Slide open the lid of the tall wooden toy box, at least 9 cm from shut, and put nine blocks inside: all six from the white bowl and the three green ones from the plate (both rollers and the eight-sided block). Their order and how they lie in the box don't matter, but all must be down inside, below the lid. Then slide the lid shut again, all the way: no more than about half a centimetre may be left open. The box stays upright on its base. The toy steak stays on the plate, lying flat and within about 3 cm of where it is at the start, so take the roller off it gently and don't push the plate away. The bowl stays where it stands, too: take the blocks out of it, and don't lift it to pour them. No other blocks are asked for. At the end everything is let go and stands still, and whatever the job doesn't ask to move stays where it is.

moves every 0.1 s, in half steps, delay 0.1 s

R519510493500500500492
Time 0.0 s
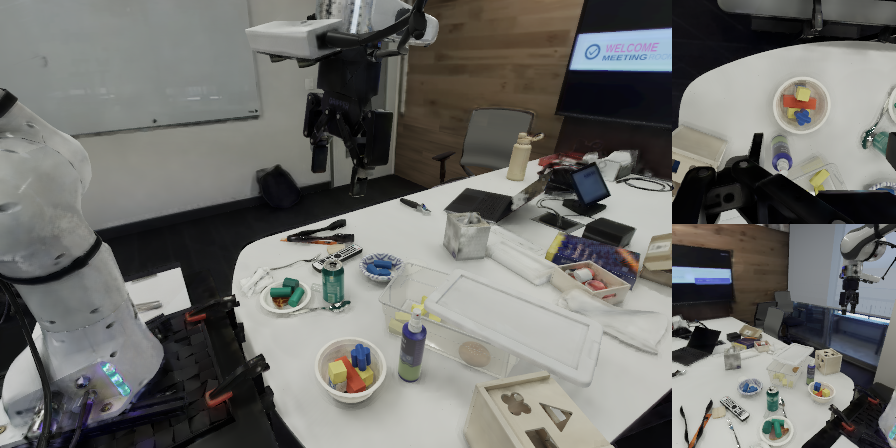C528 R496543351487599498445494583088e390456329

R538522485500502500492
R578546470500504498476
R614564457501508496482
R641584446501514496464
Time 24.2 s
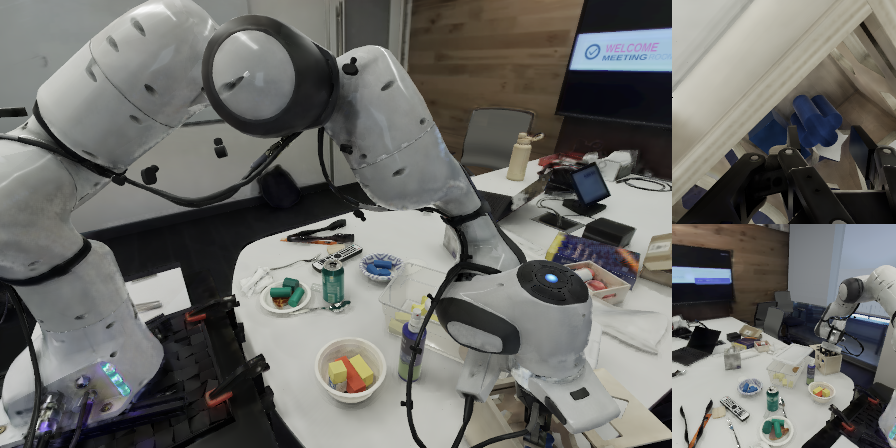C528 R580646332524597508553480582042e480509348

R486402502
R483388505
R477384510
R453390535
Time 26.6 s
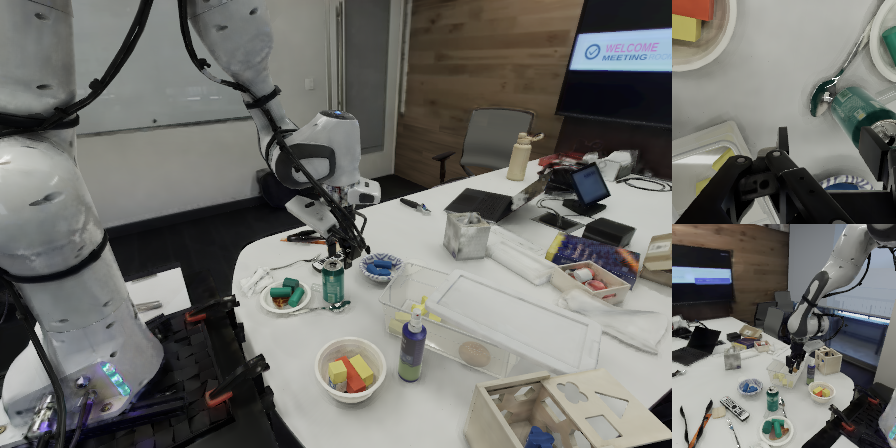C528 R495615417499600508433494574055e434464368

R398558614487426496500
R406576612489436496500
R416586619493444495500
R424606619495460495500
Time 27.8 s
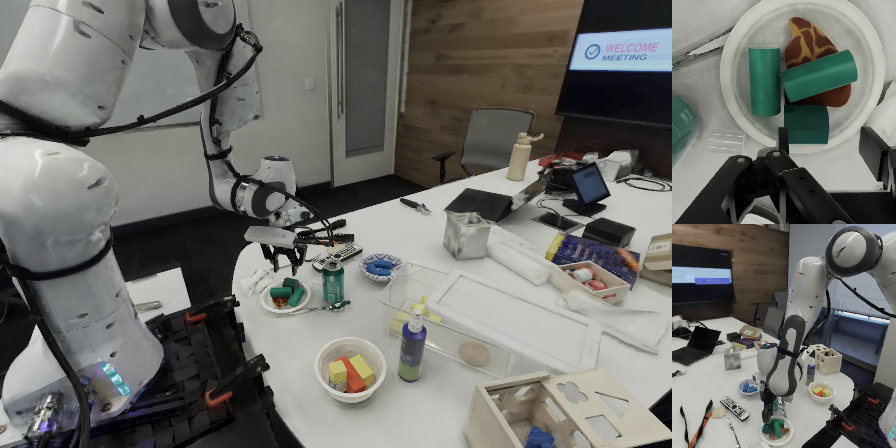C528 R457649450498600499405499530055e433486400

R521514525
R516510520
R508510511
R503508504
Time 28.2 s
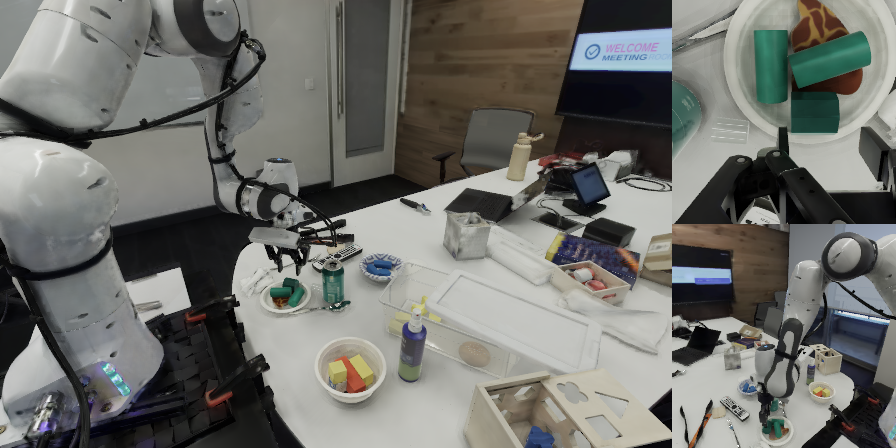C528 R460650453500600500405500530055e434489402

R500504498
hold
hold
R500496498
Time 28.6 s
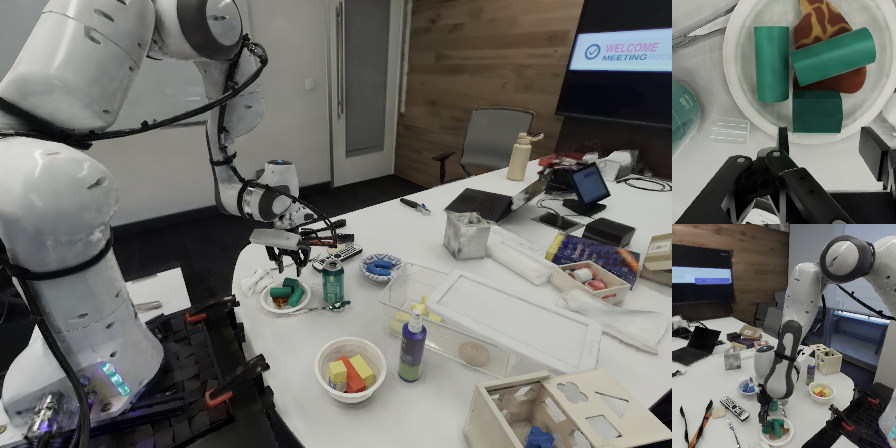C528 R460651454500600500405500530055e435490402

R498496498
R498496498
R498496498
R498496498
R498496498
R498496498
R498496498
R498496498
R498496498
R498496498
R498496498
R498496498
R498498498
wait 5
R503512504
R506524509
R506536509
R505548507500498500500
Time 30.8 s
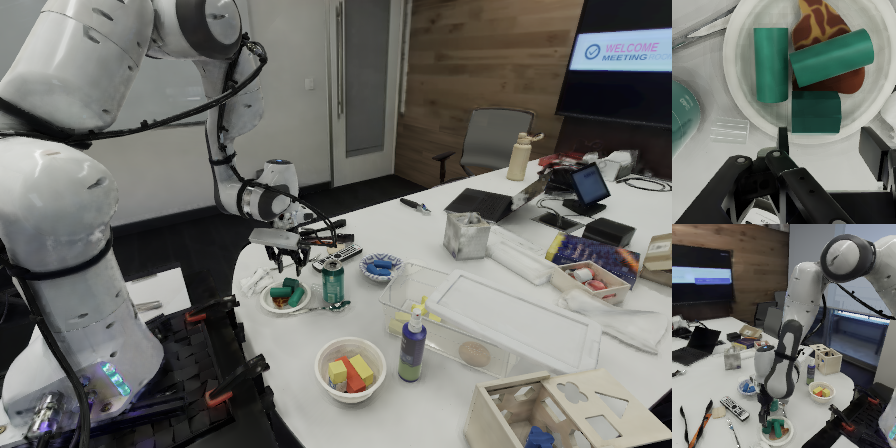C528 R460651453500600500405500530055e434490402

R506556509
R508562511
R505548507
R503532504
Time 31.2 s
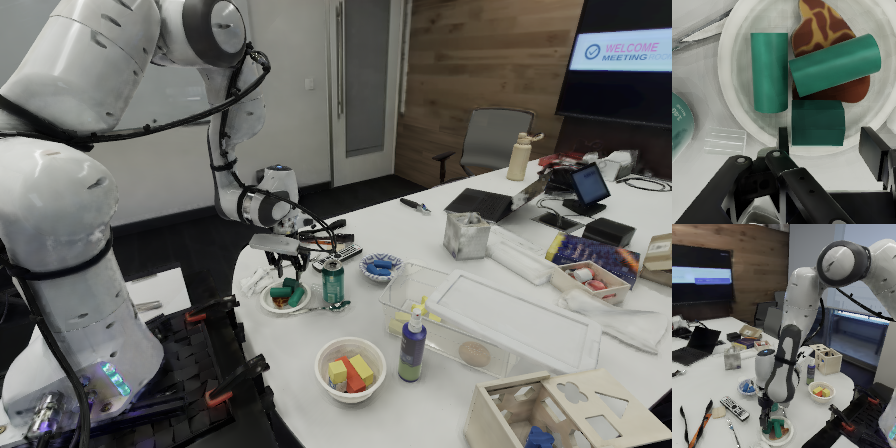C528 R459656453500600499405500530055e435493404

R505520503
R505514505
R505514507
R505514505
R505514505
R505514505
R505512505500498500460
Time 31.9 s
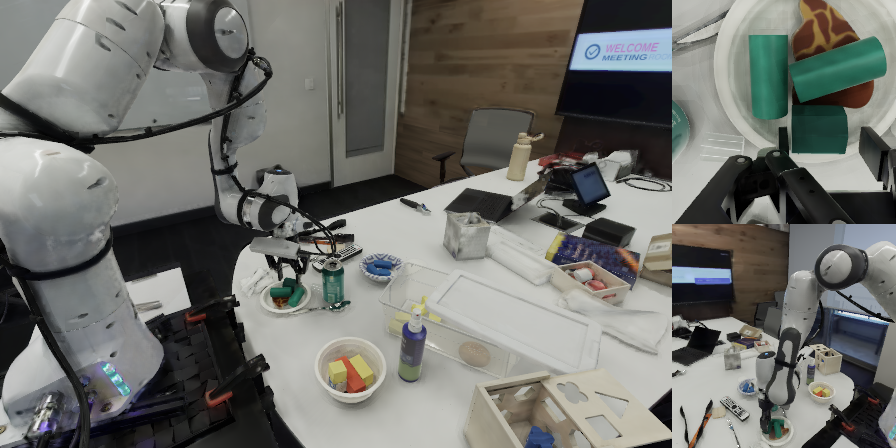C528 R459658452500600499405500530055e436494405

R505510505500498500460
R505506503500500500460
R504502501500500500460
R502502502500500500461
